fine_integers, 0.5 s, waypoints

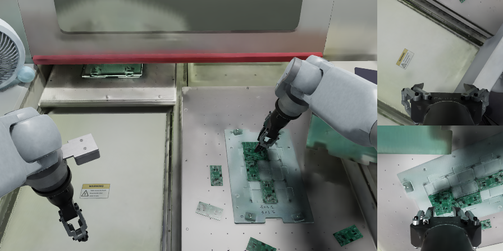R 680 -165 101, 10 24 -97, -94 35 -1, 46. L 415 288 179, 0 0 -100, -87 -50 0, 100. Camera 115 50 857, 65 -1 -76, -2 -100 0
67958,-16453,10066,-16590,23939,2135,4566,41527,28829,17888,27137,-15768,-4,10007

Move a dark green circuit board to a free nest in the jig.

67562,-16247,7666,-16610,23962,2196,4546,41586,28759,17900,27125,-15798,8,10069
